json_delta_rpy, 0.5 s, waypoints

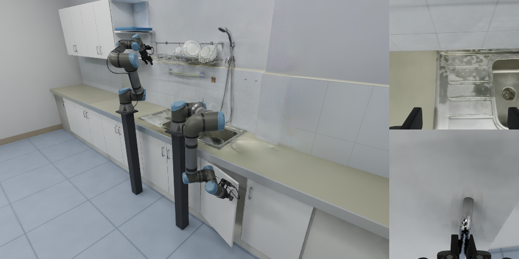R 23 -865 523, 74 -7 -67, -9 -100 0, 10. L 380 439 1341, 48 0 -88, -1 -100 0, 87. Camera -1088 -1492 1600, 69 61 -39, 66 -75 0

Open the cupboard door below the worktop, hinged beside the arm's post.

{"right": {"position": {"x": -32.6, "y": 11.9, "z": 0.0}, "rotation": {"roll": 0.0, "pitch": 0.0, "yaw": -4.6}, "grip": 0.00}}
